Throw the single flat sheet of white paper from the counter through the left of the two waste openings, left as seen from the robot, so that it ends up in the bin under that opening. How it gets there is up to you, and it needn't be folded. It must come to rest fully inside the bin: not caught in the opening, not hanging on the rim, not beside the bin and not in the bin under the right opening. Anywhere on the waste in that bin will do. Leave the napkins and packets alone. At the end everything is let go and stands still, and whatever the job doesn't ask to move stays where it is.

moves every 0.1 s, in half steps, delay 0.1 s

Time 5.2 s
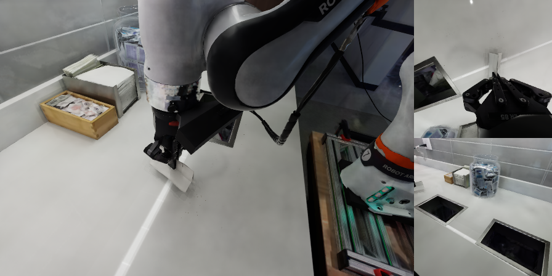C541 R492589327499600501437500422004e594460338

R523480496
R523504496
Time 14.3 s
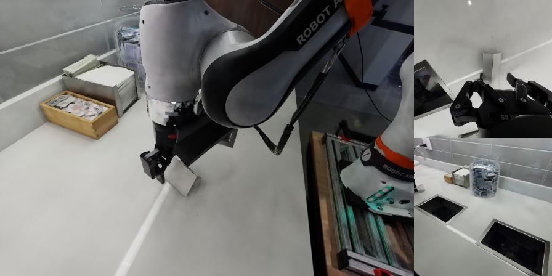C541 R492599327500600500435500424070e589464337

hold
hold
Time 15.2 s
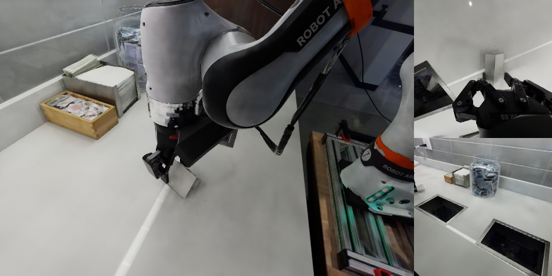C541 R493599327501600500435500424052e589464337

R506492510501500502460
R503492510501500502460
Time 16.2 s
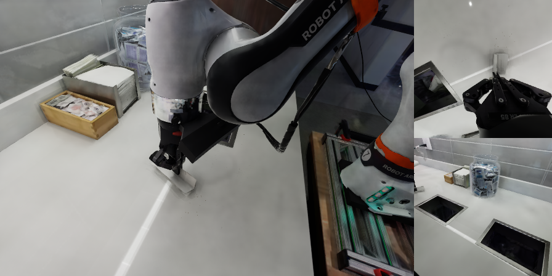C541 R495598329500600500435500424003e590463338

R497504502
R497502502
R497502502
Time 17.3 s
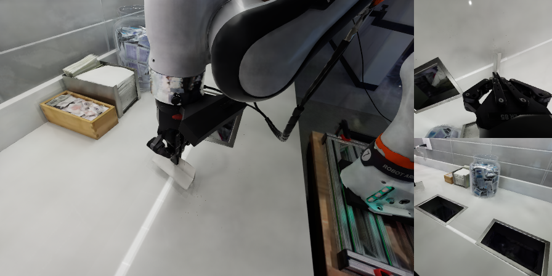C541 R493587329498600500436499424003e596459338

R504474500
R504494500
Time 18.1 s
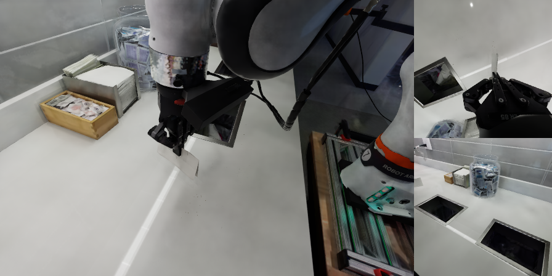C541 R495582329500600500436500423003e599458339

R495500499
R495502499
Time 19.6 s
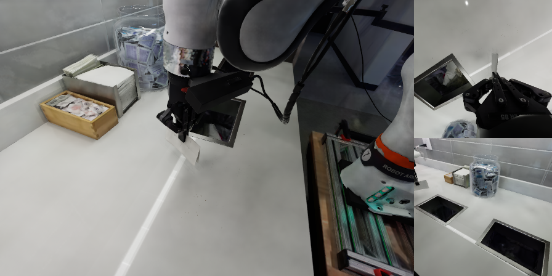C541 R497584344497600500427497432003e601456342

R554494582488522516498
R554494582490520515498
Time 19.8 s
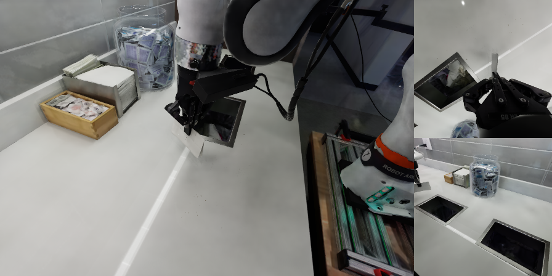C541 R500584351495600498423495436003e604455344

R552494583491520517498
R550494584491520517498
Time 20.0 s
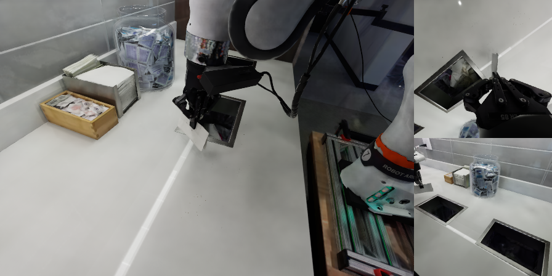C541 R503584357493600497420492440003e607454345

R550496584491520517498
R550496584491522517498
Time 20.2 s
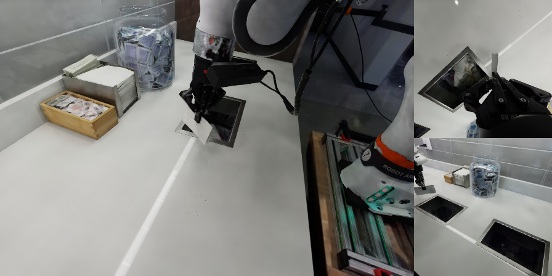C541 R506584364490599496417489445003e609454346

R548496585491522517498
R547500583491522517498
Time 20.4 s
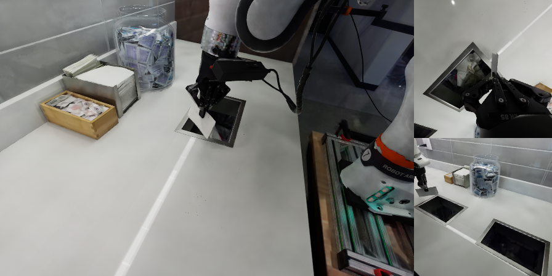C541 R508585371488599495415487449003e610453348

R547504583494520517498
R547508583494520517498
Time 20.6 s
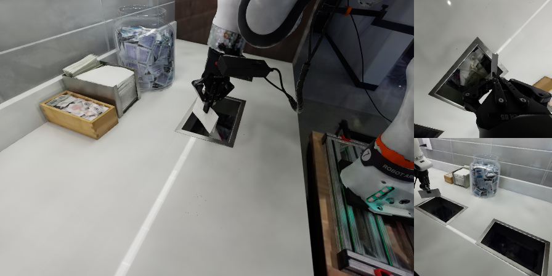C541 R511585378485599493413483454003e611453349

R545520580494522517498
R542532577494524517498
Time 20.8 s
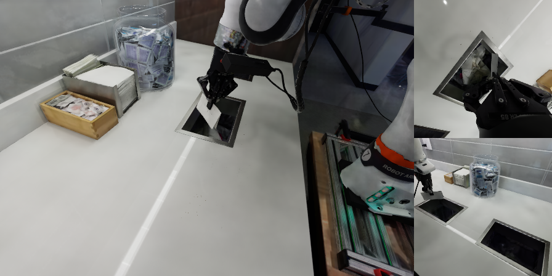C541 R514586384482598492411480459003e612453350

R536532563495522515498
R529542555496524514498
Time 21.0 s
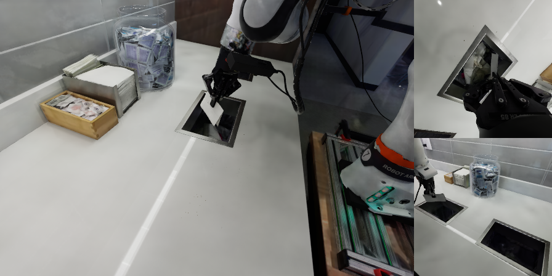C541 R516588389478597491410476464003e612453351

R524550551496526514498
R520548544500520512498
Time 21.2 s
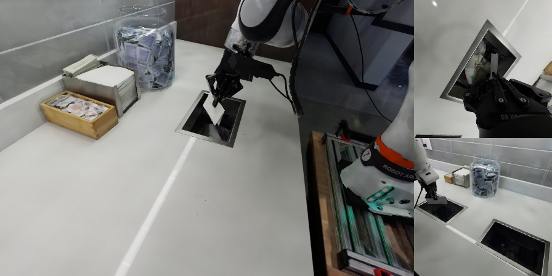C541 R518590393475596490409473470003e610454352

R519544537502514508498
R516530528505508504498
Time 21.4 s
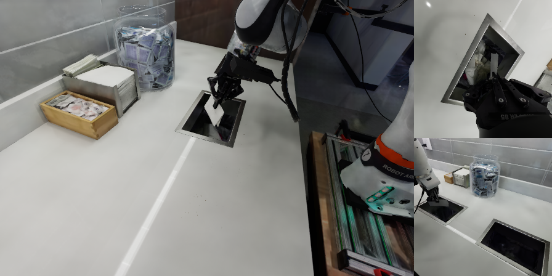C541 R519594395472596490408470474003e608455353

R508516518505506504498
R505506513505504504540
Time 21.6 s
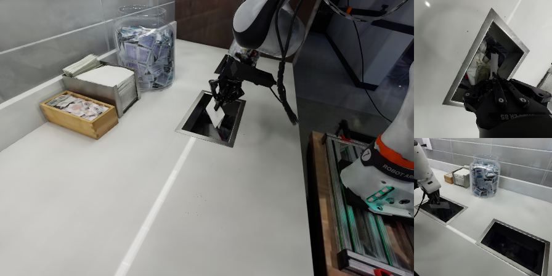C541 R520596396472596490408471475003e606455353

R502500512503504505540
R502498512503504505540
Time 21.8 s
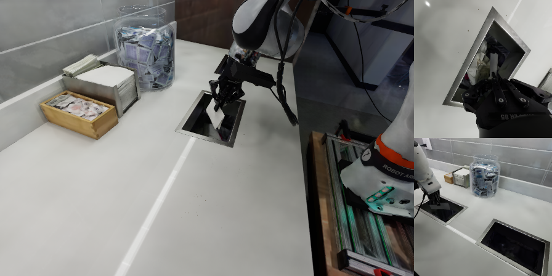C541 R520597397472596490408471475011e606455353

R502496512505504504540
R503484510504504502540
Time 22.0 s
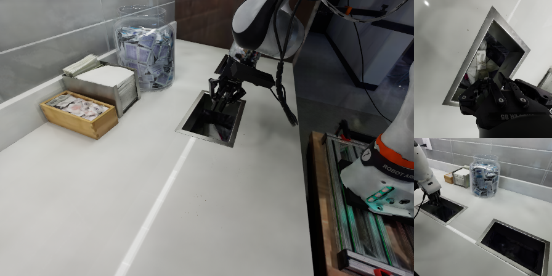C541 R520597397471595491408470476030e606455353

R505472504503502501540
R505438501501502502540
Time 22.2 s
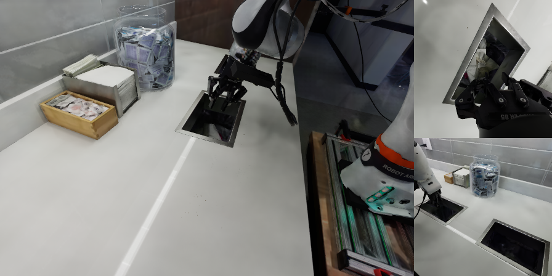C541 R520596398471595492408470476049e606455353

R507406501501502502535
R511374499498502501526
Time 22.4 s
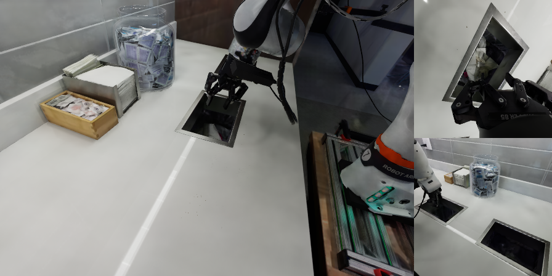C541 R519594399471595493408470475068e608455353

R517356493496502500516
R523364492495504499507
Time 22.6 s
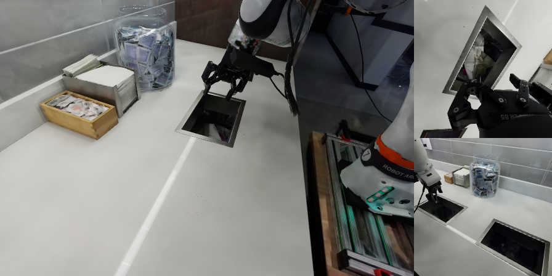C541 R517586399470595494408470474085e613453352

R525378491495504499500
R527420491495504499500
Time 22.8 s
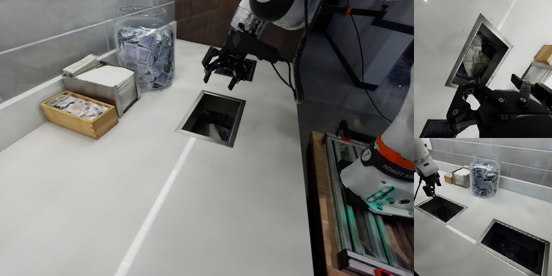C541 R517576399469595494409469474088e621451351

R526458492496504498500
R524486493497504495500
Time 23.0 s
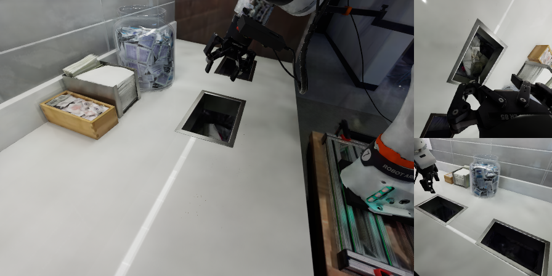C541 R518569399468594493409467475088e626450350

R524500493499502494500
R521504493499502494500
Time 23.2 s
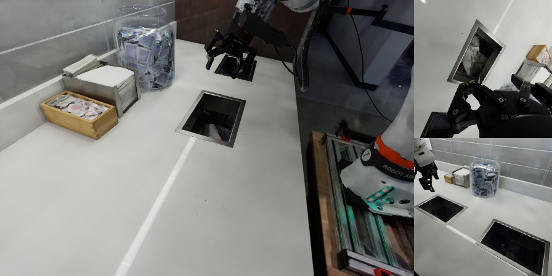C541 R518568399468594493409467475088e628450350

R521504493497502495500
R519500494
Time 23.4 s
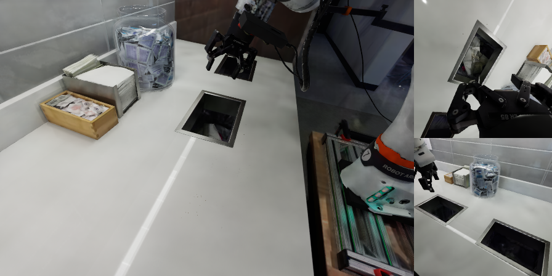C541 R518568399469595493409468475088e628450350

R514498497
R511494499
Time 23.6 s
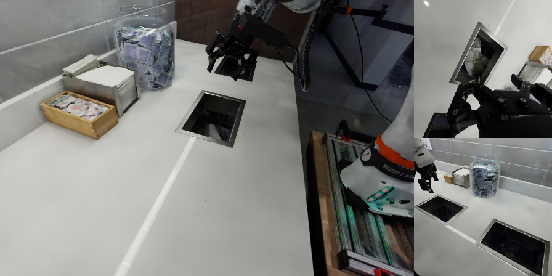C541 R520569398470595493408469476088e628450350

R506494499
R502496499
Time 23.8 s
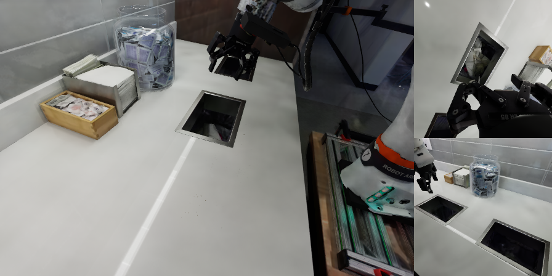C541 R520568398470595492408469476088e629450349

hold
hold
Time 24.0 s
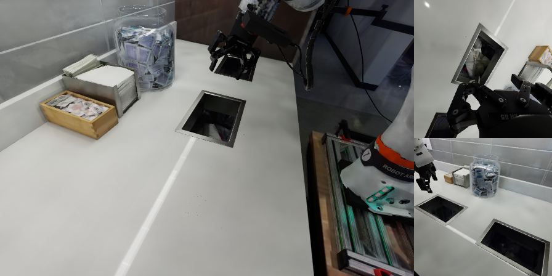C541 R521568398470595492408469476088e630450349

hold
hold
